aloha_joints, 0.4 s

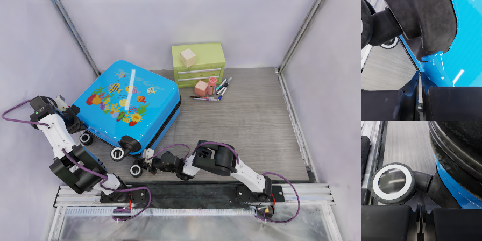R joints 74 135 61 66 -7 -1, 134 244 17, 15 98 -14, 99 -15 -1, 0. L joints 43 84 77 -58 19 2, 264 473 184, 51 2 -86, 52 -81 29, 0. Camera -154 9 951, 50 3 -87, 0 -100 -4
[0.748, 1.467, 1.340, -1.019, 0.339, 0.032, 0.00, 1.287, 2.360, 1.060, 1.154, -0.124, -0.023, 0.00]

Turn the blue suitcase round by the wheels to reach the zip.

[0.667, 1.576, 1.426, -0.944, 0.525, -0.028, 0.00, 1.328, 2.413, 1.166, 1.166, -0.151, 0.003, 0.00]
